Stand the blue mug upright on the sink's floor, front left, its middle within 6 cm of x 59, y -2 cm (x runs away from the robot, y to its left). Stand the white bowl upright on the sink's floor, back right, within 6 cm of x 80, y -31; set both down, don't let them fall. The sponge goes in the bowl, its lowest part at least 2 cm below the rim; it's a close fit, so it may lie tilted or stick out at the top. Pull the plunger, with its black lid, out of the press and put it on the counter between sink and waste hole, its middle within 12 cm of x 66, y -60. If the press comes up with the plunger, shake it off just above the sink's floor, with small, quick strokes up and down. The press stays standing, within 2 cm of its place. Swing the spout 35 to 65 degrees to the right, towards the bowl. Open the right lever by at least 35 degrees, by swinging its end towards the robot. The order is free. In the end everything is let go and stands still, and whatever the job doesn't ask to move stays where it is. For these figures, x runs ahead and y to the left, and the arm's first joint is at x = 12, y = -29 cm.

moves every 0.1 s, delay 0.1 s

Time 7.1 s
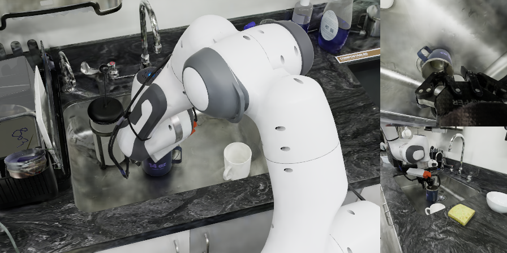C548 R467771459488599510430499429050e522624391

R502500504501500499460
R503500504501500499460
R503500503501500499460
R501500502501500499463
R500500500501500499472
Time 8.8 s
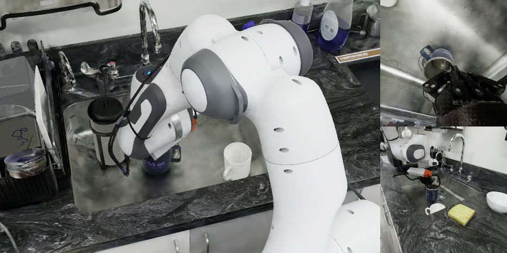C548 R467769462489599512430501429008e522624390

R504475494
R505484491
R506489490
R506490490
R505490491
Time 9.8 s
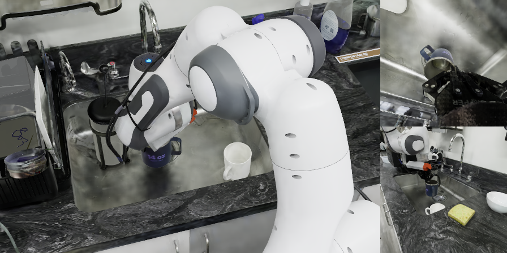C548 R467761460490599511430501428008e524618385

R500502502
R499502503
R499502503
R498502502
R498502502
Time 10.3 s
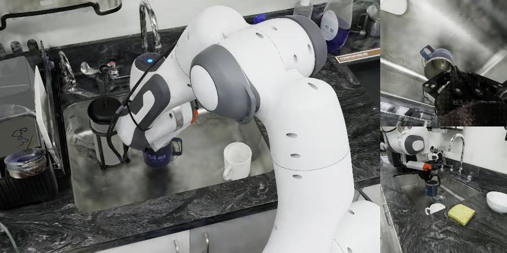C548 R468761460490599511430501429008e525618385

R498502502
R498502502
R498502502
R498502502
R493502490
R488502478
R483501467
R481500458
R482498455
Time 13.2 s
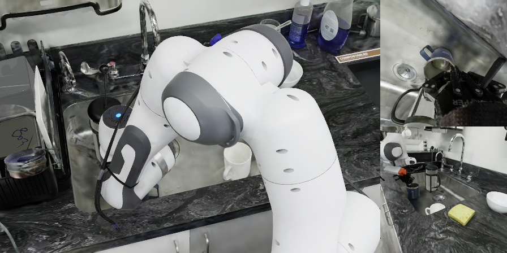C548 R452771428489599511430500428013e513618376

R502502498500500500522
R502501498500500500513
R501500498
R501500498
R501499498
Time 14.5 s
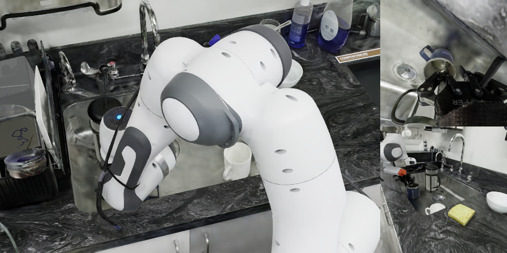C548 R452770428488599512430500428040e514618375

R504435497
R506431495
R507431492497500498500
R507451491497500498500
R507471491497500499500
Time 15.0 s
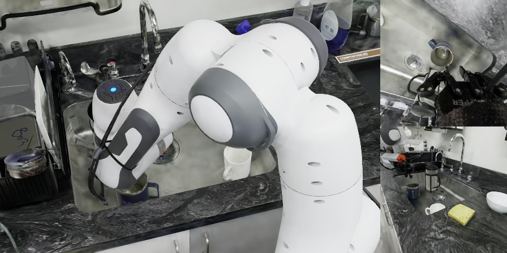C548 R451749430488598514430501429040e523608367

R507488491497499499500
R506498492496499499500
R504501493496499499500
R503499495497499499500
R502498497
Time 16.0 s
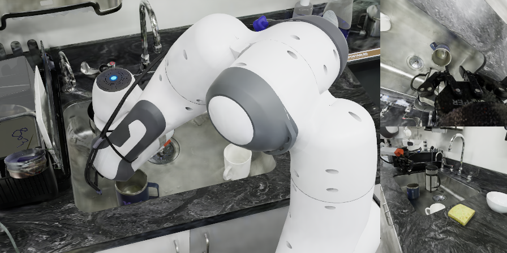C548 R453744428489599511430500428040e528605363

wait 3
R503500508e500501503
R514498528501499499500e502502509
R532494558503498497500e506504517
R555490591504496496500e511506527
R581488617506495493500e517509535
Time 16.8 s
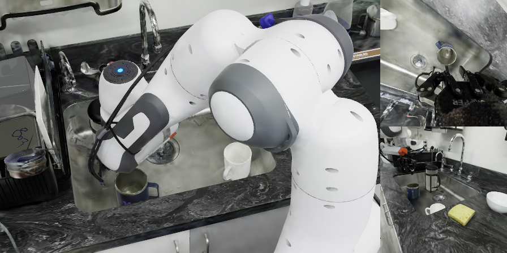C548 R458742436490599512431502427040e530605365

R564493592505496494500e511509530
R582495598504495492500e514512535
R602496600504493490500e518514538
R579499578503494492500e513513532
R606496584503495491500e521514534
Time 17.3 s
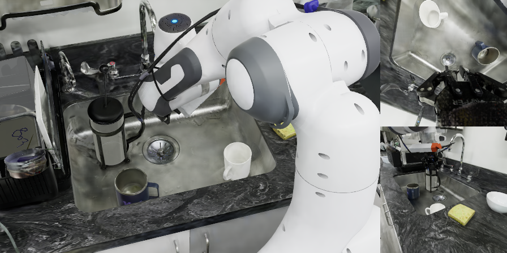C548 R492736471496598517435511424040e538606373

R624495580502494489500e526515534
R595498561501495491500e520513528
R609497557501496490500e524514528
R608498548500495490500e525514526
R605498540499495490500e525514524
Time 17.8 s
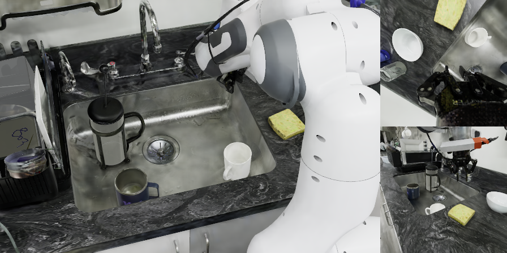C548 R534731494505598519440518422040e548609381

R583500531499497492500e519513520
R548503521499498494500e510511516
R517507515500498496500
R500508511500498497500
R496508509
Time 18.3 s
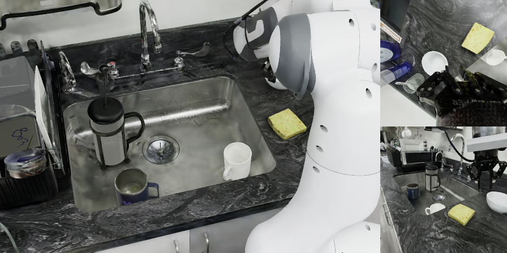C548 R560729501511598518444521420040e555611384

R498508509
R499507509
R500507508
R501505506
R501503504
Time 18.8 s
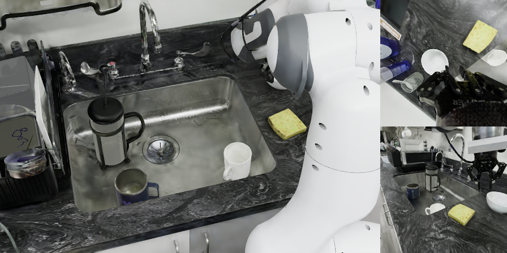C548 R559730503512598518446522419040e555612386

R502500502
R501498500
R501498499
R500498498
R500499498
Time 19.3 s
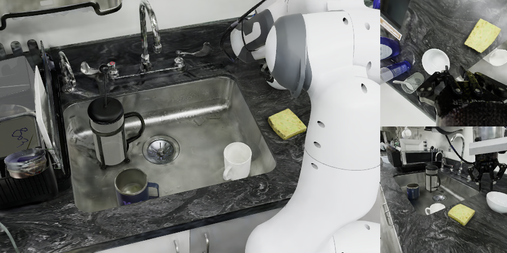C548 R559731504513597518445522419040e554613387

R500499498
R500499498
R500499498
R500499498
R500499498
R501506504
R503513510
R504522513
R505530515
R504533517
R504534517
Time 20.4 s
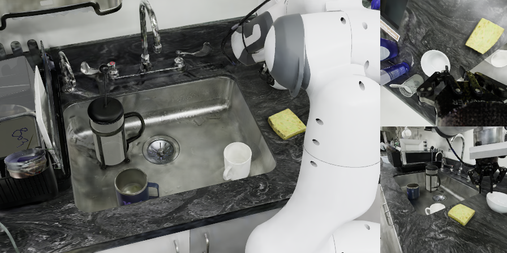C548 R560735504513598517445522420040e554614389

R503527516
R502520514
R501512513
R500507511
R500504510
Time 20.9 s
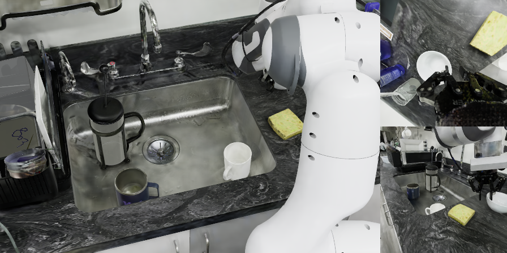C548 R561743506513598517445521419040e555618394

R500504509
R500504509502500501460
R500505509502500501460
R500505507501500501463
R501504505501500501473
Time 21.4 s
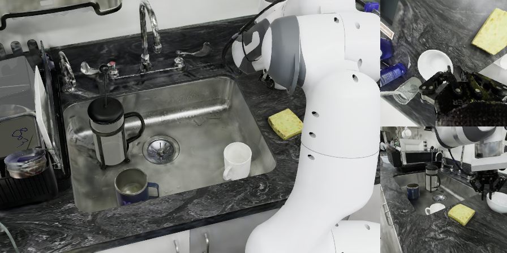C548 R561743507513597518445522420023e555619395

R501503503500500501482
R501501501500500500491
R500502499499500500494
R499502498499500500494
R499502498499500500494
R499502498
R499502498
R499502498
R499502498
R499482498
R499462498
R499462498
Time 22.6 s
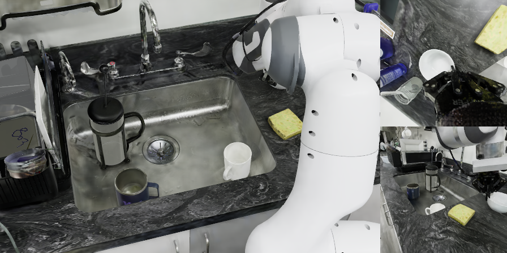C548 R561743509513597518445523420006e555619395

R500464499
R500472497
R500479496
R500483496
R500483496
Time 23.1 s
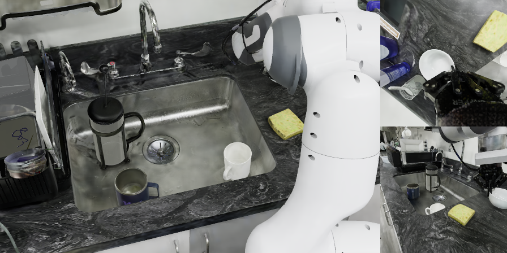C548 R561738509514597518444522420006e555618394

R499484496
R499487496
R499493496
R499499495
R500503496
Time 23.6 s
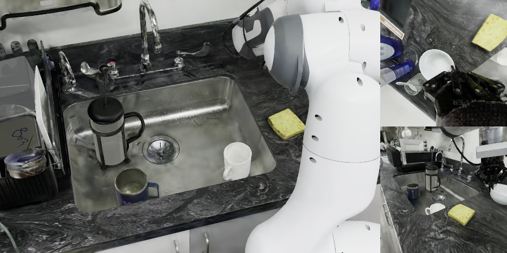C548 R561733509513597518444523420006e555616392

R500504497
R500503500
R500501502
R500500503
R500499503
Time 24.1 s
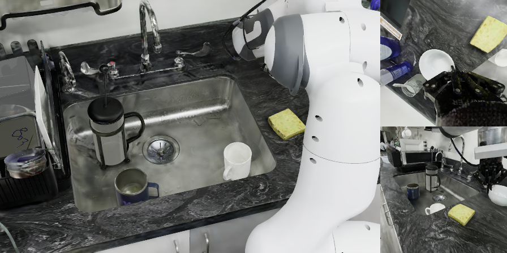C548 R561734508513598517445522420006e555616391

R500499503
R500499503
R500500503
R500500502
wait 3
R487501496
R473501491
R461502486
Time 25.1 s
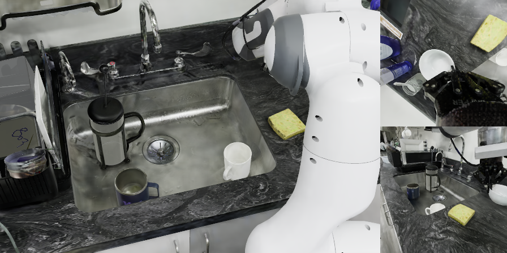C548 R560734508513597518445522419006e554616391

R453501482
R452500479
R454499479
R458498479
R459498479501502498494
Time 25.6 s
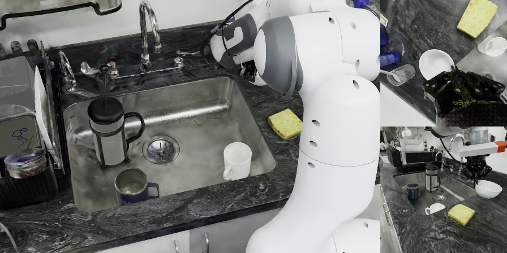C548 R542735503511598518446521418006e550614389

R460498479501502498494
R460499480501502498494
R460499480501503498494
R460499480501503498494
R460500480501503498494
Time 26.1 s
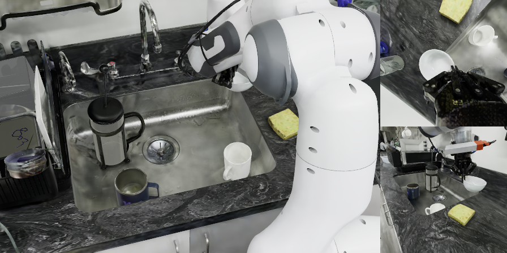C548 R525735497510598518446520418006e545613386

R460501480501502498494
R463509481501502497494
R466516483501503497494
R476528487501503497494
R483538492501503498494
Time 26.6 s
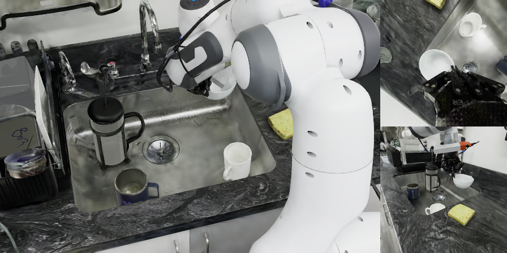C548 R509737490511598518446521418006e540613385

R492547498501502498494
R498553502501502498494
R501555504501502498494
R502555506502502498494
R501553506502502497494
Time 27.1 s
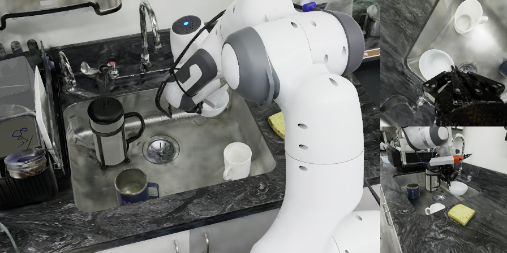C548 R506753487510598517446520418006e537618391

R500552507502502497494
R499552508502502497494
R499552510502502497494
R499547512502502497494
R500543512502502497494
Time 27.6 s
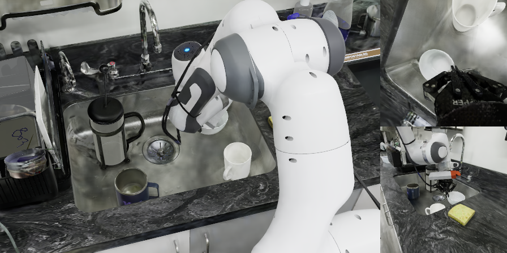C548 R506771486510598517446520418006e534626398

R500532512502502497494
R500524512502502497494
R500515511502501497494
R500509511503501497494
R500508508502501497494
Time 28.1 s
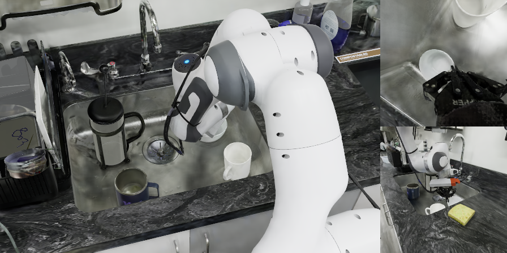C548 R506779487510598517445519418006e532633403

R501508507502501497494
R501508507502502497494
R501508507502502497494
R500507506501501497529
R500507504501501498529
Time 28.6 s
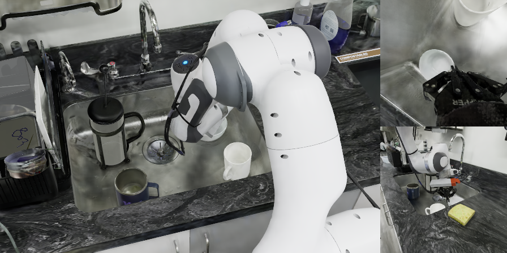C548 R506779488511598518445522419007e531633403

R501506501500501499528
R502503500500501499518
R502500499499500500510
R501498499
R500497498
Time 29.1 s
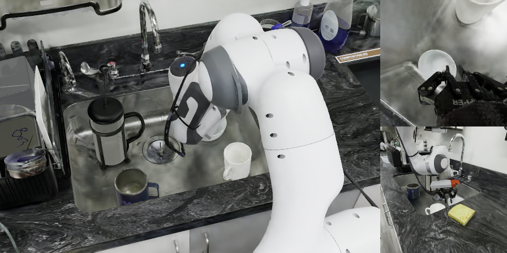C548 R506782489513597519445523420035e529635404

R501498498
R501498497
R501498497
R501498497
R501498497
R500498497
R498486495
R497474494
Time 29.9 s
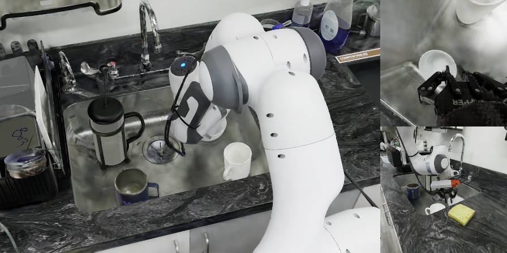C548 R506781489513597518445522420035e530634403

R497457493
R498444491
R500435490500500500540
R502431488499500500540
R502430487499500501540
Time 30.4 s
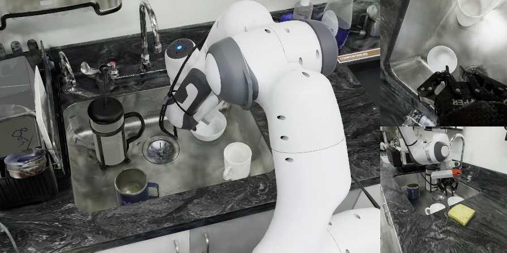C548 R505763491514597519445524420047e533625397

R502431487499500501540
R503433487499500501533
R503434488499500501524
R502455488499500501515
R501476489499500502506
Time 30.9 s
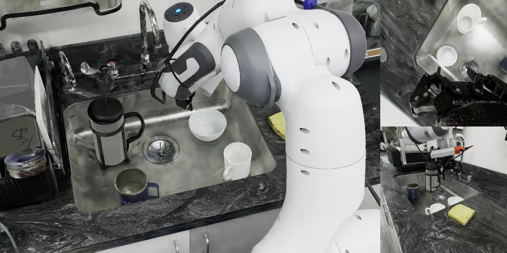C548 R505740490514597520445524420085e537615387

R500494490
R500504491
R500506493
R499504495
R498502497
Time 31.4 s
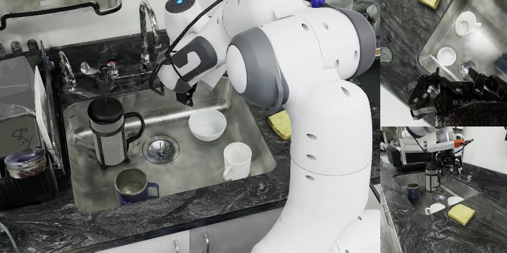C548 R506736488514597518445523420088e539612383

R498500499
R498499501
R498498501
R499498501
hold
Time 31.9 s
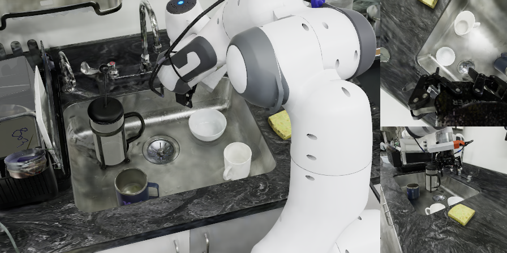C548 R505736487513598518445522420088e539612383

hold
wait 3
R507502502498502499500e500502503
R527504505495506497500e503505509
R555507508489513494500e508510517
R583509509483519491500e513516525
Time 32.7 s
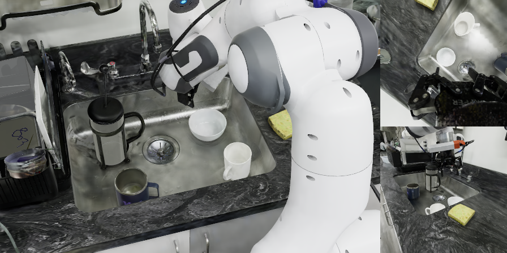C548 R509736487513598516442521421088e540612383

R601509509478524490500e517522534
R607509505475527491500e519528540
R602509498474527492500e521533543
R588507493474525494500e520534542
R568505491478521496500e517532537
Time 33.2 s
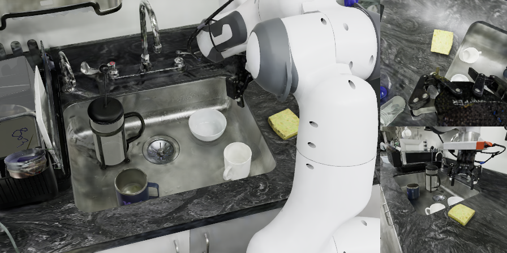C548 R548737483523596483422508438088e548615390

R543503496483515498500e511528530
R520503501490508498500e504521522
R505502505494504498500
R499502506496502497500
R498501506497501497500
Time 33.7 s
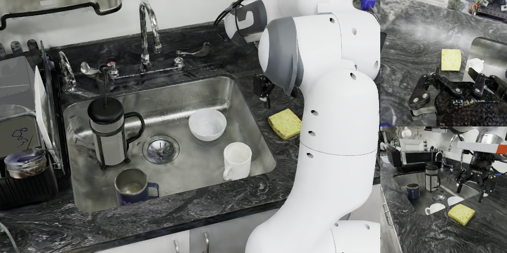C548 R563738480519592466414499450088e553620396

R498501506497501497500
R499502505497501497500
R499502506498501498500
R501502506
R503500505
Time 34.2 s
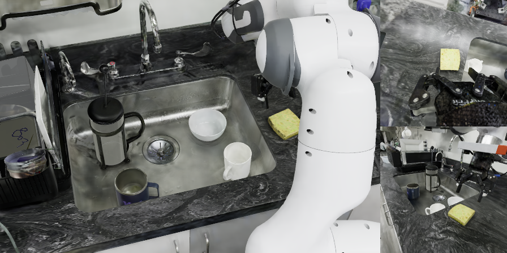C548 R561738480520591463414498450088e553622398

R503498503
R503497501
R501498500
hold
R500499498
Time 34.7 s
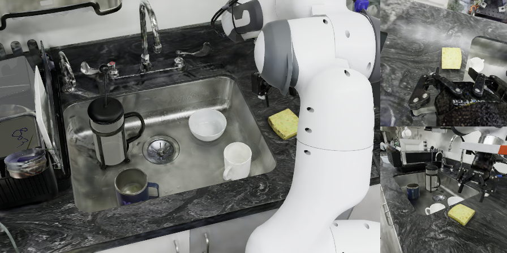C548 R562738482520591463413499451088e553623399

R500499498
R501499498
R501499498
R501499498
R500500498
R500500498
R500500498
R503507495
R505515492500501499500
R507523490
R508528491
R508530493
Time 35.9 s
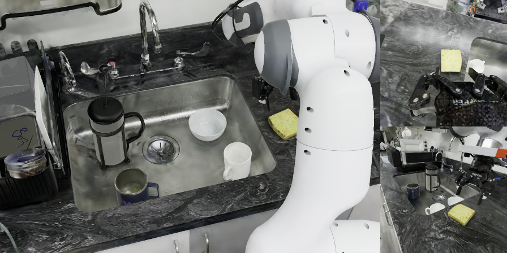C548 R563741479521590461412499452088e553624399

R507530494
R505525497
R504520499
R503513502
R503509504
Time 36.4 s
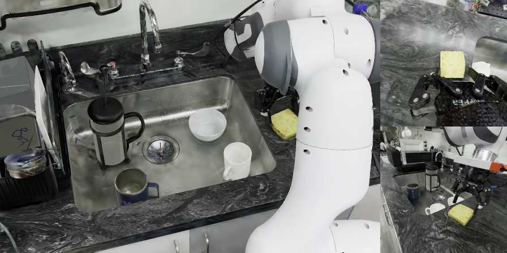C548 R565749475521590461412499452088e553624400

R502507505
R502506505
R502506504
R501504502
R500503502501500501460
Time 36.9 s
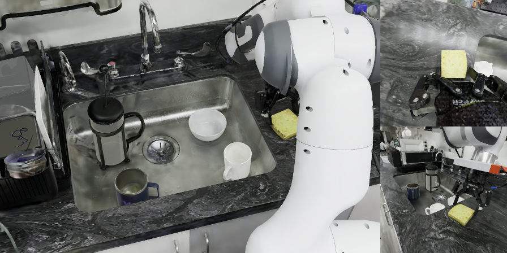C548 R565750476521590463413500451088e553624400

R499501501500500501460
R498500500500500501460
R498500500500500501460
R498500500500500501460
R498500500500500501460
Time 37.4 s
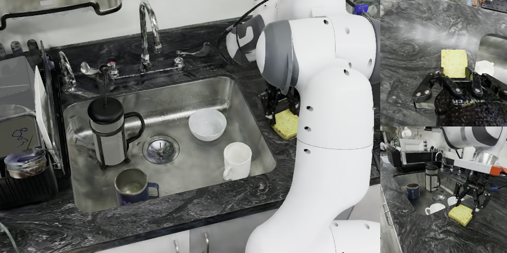C548 R566751476521591463412500452066e553624400

R499499500500500500460
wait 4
R500488500
R500477500
R500466500
R500457499
